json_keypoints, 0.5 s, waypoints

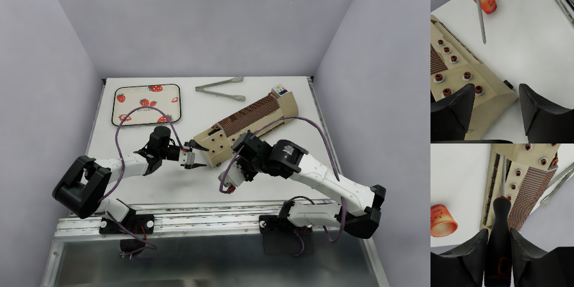R 186 -144 237, 43 22 -87, 60 66 46, 26. L 225 10 134, -4 -98 -20, -91 12 -39, 50. Camera -189 -6 958, 50 -3 -86, -1 -100 3
{"right": {"points": [134.3, -170.7, 341.7, 172.8, -159.2, 226.4, 200.0, -129.2, 247.5]}, "left": {"points": [229.7, 127.0, 158.2, 193.5, 13.6, 120.1, 257.2, 5.6, 147.4]}}

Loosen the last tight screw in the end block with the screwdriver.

{"right": {"points": [131.3, -171.2, 360.9, 182.3, -142.8, 255.5, 193.6, -130.3, 266.3]}, "left": {"points": [237.4, 157.8, 193.1, 217.8, 39.8, 156.7, 277.6, 39.5, 192.8]}}
